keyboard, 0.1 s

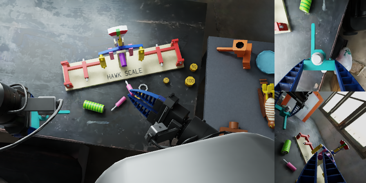R -9 725 209, -81 7 58, 36 -73 59, 11. L -290 785 159, 13 99 1, 11 -1 -99, 68. Camera 869, 0 96 29, 100 0 0

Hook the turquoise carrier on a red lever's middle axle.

R> x11 L> r3 w1 x41
